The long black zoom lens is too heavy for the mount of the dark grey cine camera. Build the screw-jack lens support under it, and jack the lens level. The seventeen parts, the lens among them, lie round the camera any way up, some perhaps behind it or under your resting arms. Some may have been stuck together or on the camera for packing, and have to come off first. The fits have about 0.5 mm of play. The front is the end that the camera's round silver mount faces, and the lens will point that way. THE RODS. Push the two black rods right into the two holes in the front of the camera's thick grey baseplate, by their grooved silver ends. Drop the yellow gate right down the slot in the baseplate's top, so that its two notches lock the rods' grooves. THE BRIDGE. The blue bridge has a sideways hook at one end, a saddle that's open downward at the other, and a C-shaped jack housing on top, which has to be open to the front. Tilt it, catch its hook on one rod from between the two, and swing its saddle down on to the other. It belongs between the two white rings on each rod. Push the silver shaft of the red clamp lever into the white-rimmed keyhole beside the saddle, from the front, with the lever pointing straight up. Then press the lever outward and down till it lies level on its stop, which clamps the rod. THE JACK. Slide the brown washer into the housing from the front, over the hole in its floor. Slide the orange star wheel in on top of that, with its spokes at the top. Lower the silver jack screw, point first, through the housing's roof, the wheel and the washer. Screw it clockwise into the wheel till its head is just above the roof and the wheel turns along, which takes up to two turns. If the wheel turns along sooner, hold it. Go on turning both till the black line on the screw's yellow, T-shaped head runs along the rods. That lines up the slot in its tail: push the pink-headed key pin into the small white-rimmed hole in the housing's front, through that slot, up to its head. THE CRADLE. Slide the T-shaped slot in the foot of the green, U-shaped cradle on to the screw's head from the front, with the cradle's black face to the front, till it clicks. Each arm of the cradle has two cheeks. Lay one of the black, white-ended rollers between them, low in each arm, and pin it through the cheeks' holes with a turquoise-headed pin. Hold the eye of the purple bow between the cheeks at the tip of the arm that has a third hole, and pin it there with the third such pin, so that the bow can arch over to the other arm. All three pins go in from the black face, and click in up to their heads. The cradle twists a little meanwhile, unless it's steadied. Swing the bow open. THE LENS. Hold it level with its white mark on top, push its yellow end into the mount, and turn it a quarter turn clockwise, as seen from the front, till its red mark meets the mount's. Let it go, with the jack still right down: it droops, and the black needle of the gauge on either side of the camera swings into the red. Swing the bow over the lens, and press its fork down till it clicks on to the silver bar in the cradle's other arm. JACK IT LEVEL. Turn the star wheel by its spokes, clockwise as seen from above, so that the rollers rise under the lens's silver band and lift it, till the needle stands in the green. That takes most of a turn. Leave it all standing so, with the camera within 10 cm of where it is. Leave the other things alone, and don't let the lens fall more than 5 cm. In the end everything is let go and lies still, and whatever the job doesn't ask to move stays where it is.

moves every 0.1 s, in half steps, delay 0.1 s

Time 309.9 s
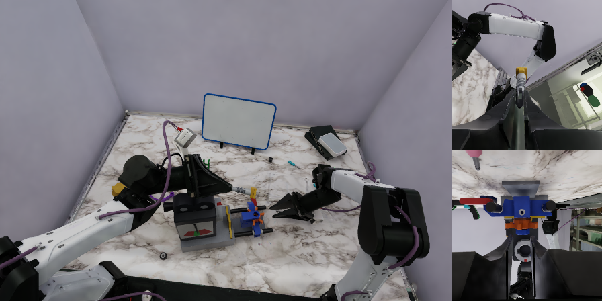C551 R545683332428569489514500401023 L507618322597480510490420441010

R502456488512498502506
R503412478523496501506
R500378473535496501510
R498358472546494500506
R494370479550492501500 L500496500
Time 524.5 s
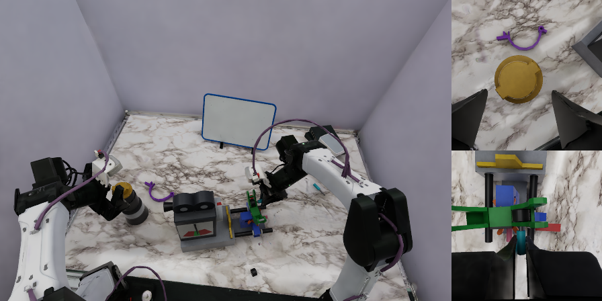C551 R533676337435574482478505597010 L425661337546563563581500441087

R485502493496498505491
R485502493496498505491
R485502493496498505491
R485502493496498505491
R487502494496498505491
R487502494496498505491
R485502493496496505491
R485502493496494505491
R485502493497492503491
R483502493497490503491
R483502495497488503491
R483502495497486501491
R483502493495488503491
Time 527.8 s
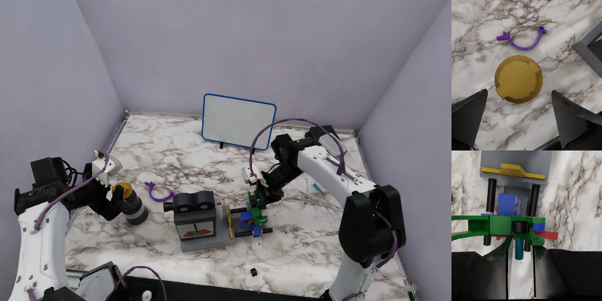C551 R530675337435573477471503595023 L425661337546563563581500441087

R516508503500502492500
R535494509500502492500
R555478513500502492500
R565456508502506492500
R575440494500512494500
R559436464500524494505
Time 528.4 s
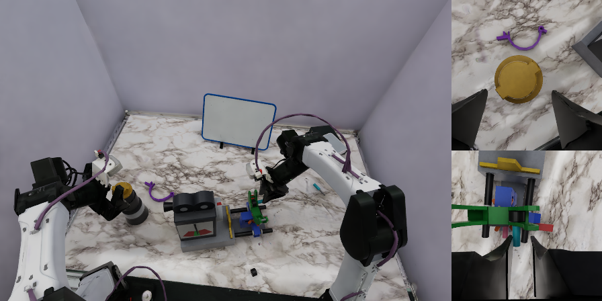C551 R536671341434573481473501596023 L425661337546563563581500441087

R541428431497534495505
R520426408499546497508
R510434402498554499505
R502454415496560501507
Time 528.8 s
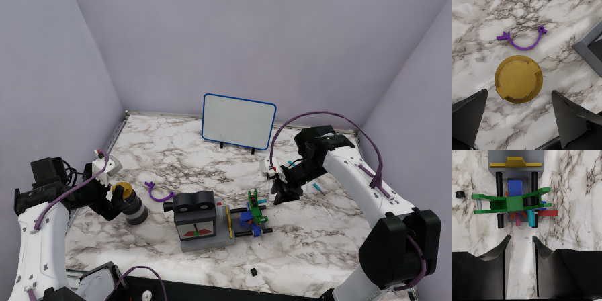C551 R541659331431573494490498599031 L425661337546563563581500441087

R496470427496562501505
R494484437494566500500
R496492444494568498500
R496498453496570499500
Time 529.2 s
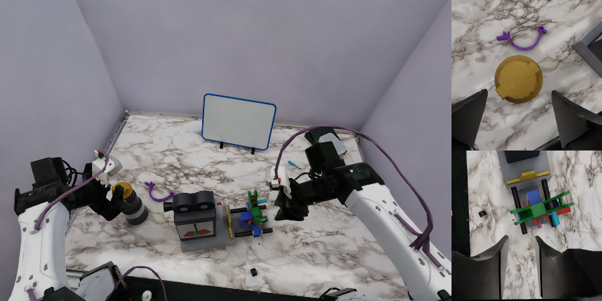C551 R538653317429570511514499599036 L425661337546563563581500441087

R496502459498574499500
R496510465500576500500
R496514472500580500500
R496514478502582501500
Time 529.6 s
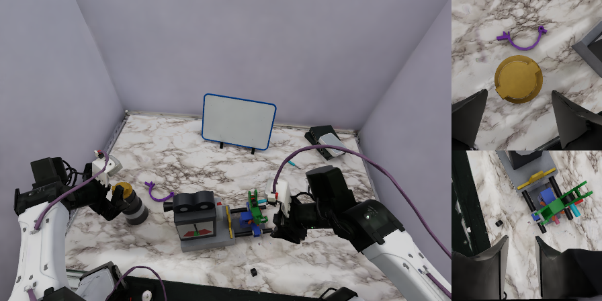C551 R534652306433570526536500593036 L425661337546563563581500441087

R499514483504586501500
R500518487505588504500
R503520490507590504500
R507532498509590505500
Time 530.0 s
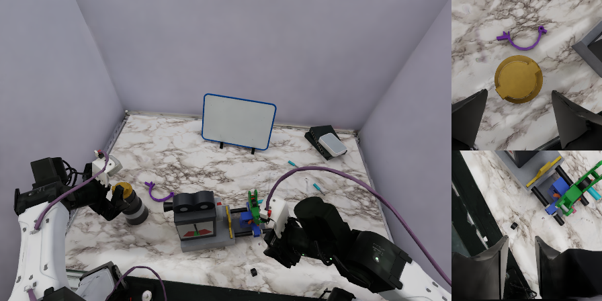C551 R530655295441571539556501583036 L425661337546563563581500441087

R508540502511590505500
R510558507512588508500
R510570509516584509500
R514552523517568507500
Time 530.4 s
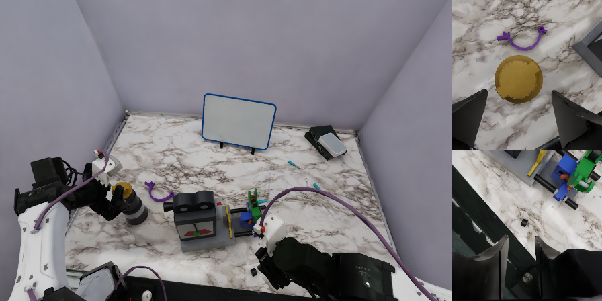C551 R529663288455572552575500566036 L425661337546563563581500441087

R511552526518560510500
R506550527519554512500
R504562520520546510500
R503564518518538508500
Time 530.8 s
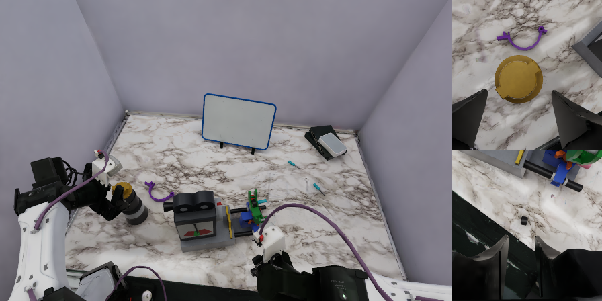C551 R529674286466573560586498551036 L425661337546563563581500441087

R501548523519534512500
R500534527521532513500
R500526525521528513500
R502522526520524510500
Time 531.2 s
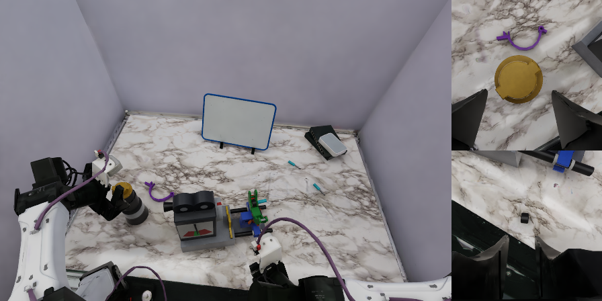C551 R528682285470572562590499544036 L425661337546563563581500441087

R504518526520520508500
R506514527521520507500
R506512527521518507500
R509514526522518505500
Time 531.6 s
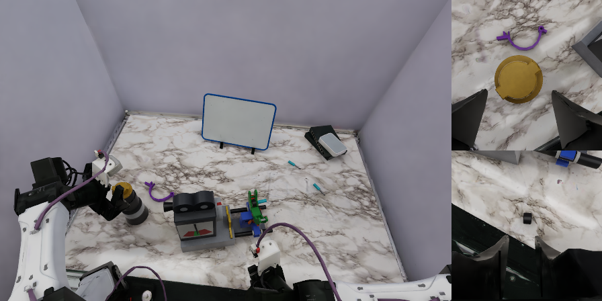C551 R527685284471572563591500541036 L425661337546563563581500441087

R513514527522516505500
R513508527520516504500
R512502529520514504500
R511496531520514504500
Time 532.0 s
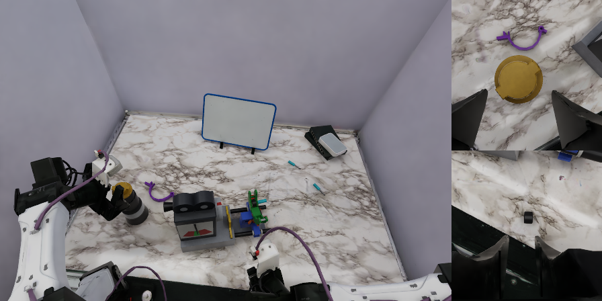C551 R527687284472571564592501539036 L425661337546563563581500441087

R513496531520512502500
R516496530520512502500
R516498530521512500500
R514496528519512500500
